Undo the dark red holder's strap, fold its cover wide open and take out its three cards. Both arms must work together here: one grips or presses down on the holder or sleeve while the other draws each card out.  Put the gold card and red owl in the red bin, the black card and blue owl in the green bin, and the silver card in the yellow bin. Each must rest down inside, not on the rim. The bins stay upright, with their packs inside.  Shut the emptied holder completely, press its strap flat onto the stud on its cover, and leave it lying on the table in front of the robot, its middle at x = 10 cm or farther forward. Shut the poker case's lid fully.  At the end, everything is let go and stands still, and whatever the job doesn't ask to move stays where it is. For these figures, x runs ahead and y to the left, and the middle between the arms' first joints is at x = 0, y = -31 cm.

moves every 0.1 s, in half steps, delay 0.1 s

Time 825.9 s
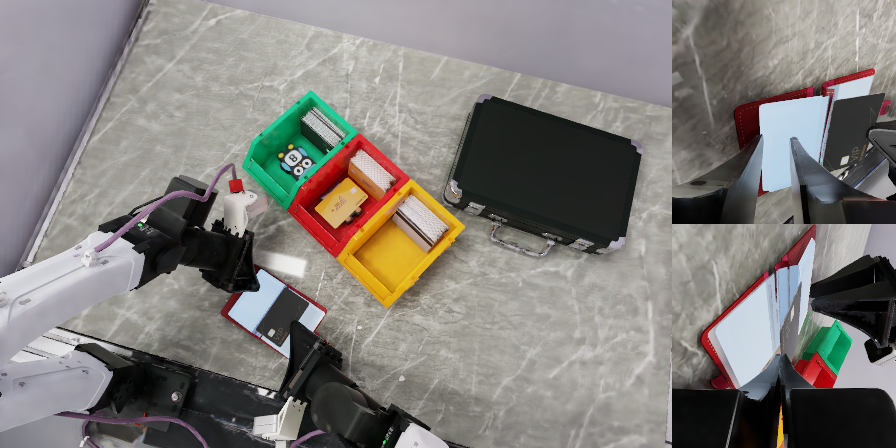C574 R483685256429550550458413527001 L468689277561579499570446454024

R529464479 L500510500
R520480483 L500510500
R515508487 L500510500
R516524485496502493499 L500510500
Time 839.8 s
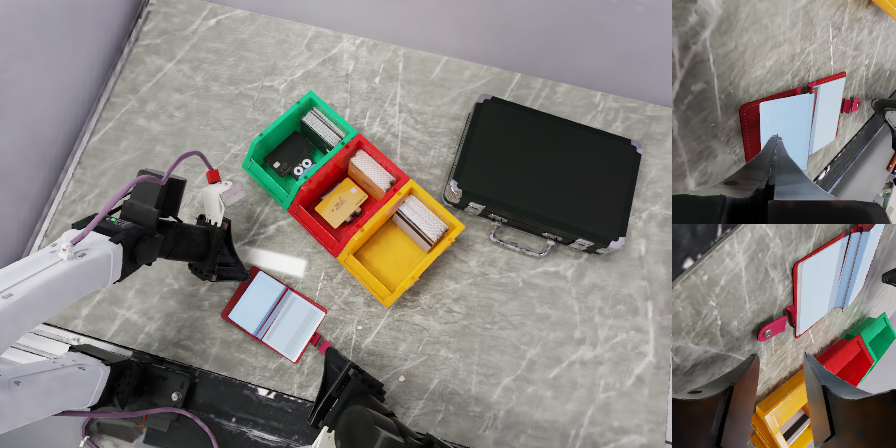C574 R500684244444572540441431541039 L466685279574568500562432461000

L508506479496504495500
L508506479496504495500
L507506477496504495500
L507504481496504495500
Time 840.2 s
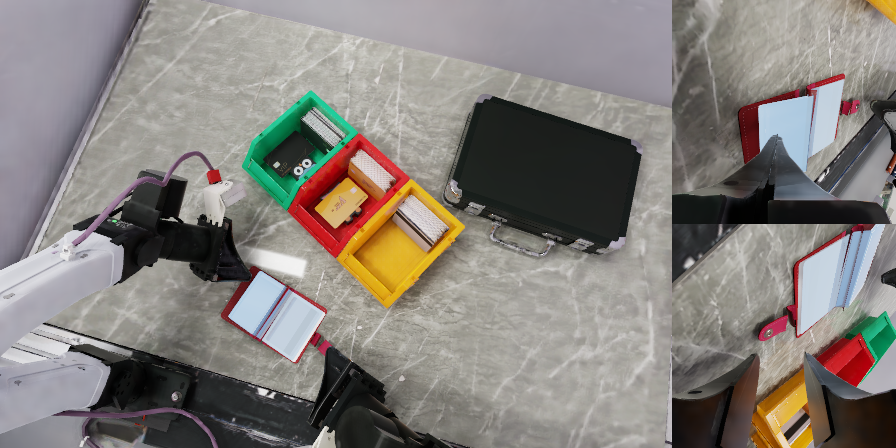C574 R500684244444572540441431541039 L466685279574567500562432461000

L505500490
L504496499
hold
hold
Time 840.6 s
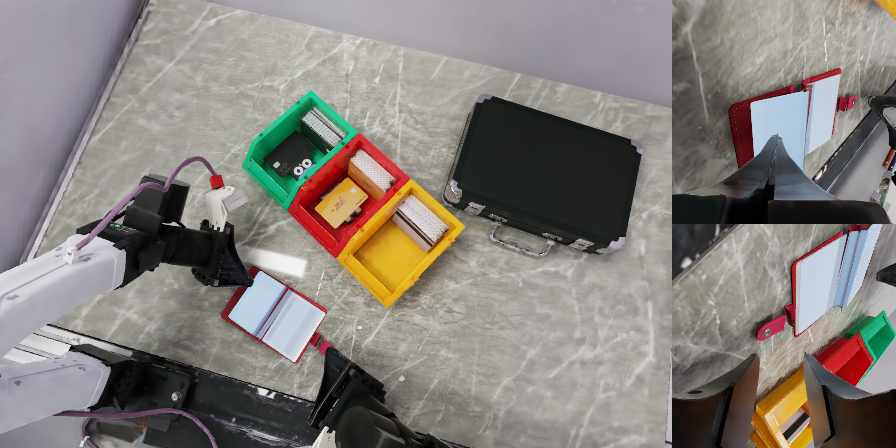C574 R500684244443572540441430541039 L467685277576565498560430461000

hold
hold
R501510498 L499512496
R499516498 L500524494501498502500
R499522498499498498500 L500528494
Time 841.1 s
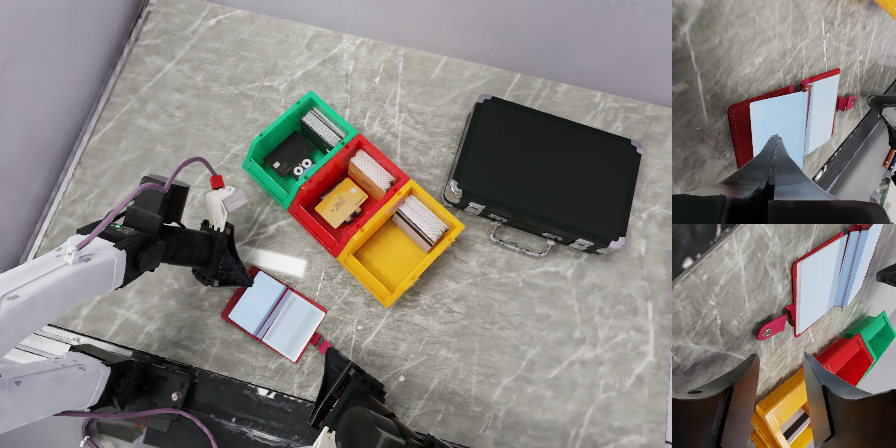C574 R500684244444572540441431541039 L467686277576565498559430461000

R496524499 L500526500
R494522502502496501500 L500520508
R492520500 L501518510
R483510507503496503500 L499516509
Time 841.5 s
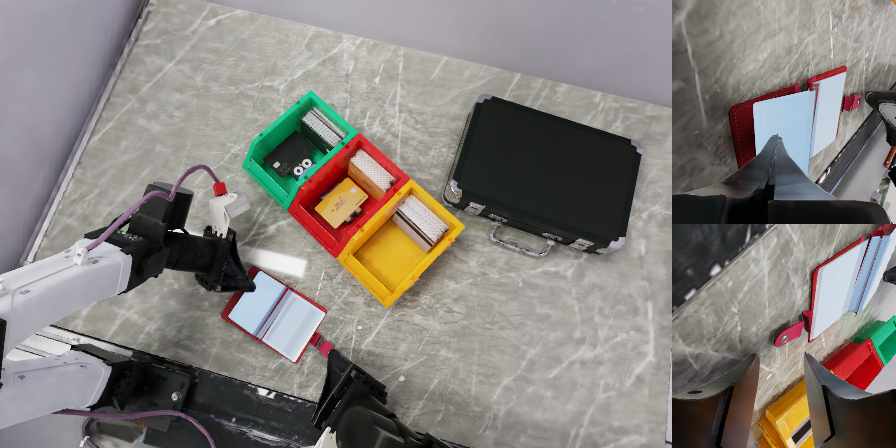C574 R501688243445574539439432542039 L468688275577564497559429462000

R473502515503496503500 L495518506
R466496519503496503500 L491518505502496506500
R467496521 L490518503502496508500
R469496520 L490518503500498508500
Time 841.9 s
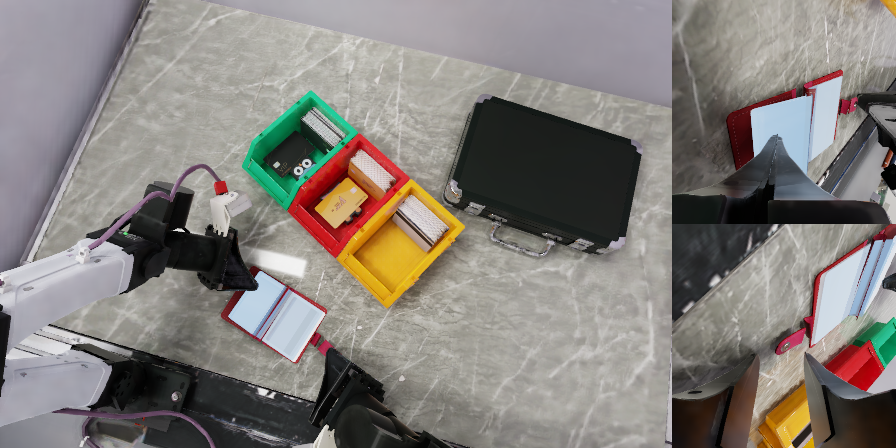C574 R500690244444573540440431541039 L469688276578563498557428461000

R470498520 L488518502501498510500
R470498518 L489518504501498510500
R468498518 L488518502501498510500
R473498515 L488518502501498510500
